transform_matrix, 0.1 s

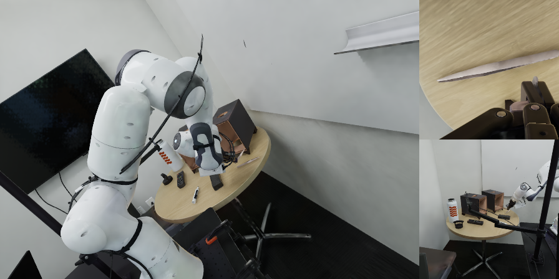R 419 -381 59, 36 -46 -81, 76 65 -3, 4. Camera -583 -255 579, 94 -8 -34, -26 -80 -54
matrix: -0.539 0.761 0.361 0.419 0.606 0.648 -0.460 -0.381 -0.584 -0.030 -0.811 0.059; gripper: 0.004

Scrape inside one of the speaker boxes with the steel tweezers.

matrix: -0.521 0.751 0.405 0.423 0.615 0.660 -0.432 -0.392 -0.592 0.024 -0.806 0.055; gripper: 0.000
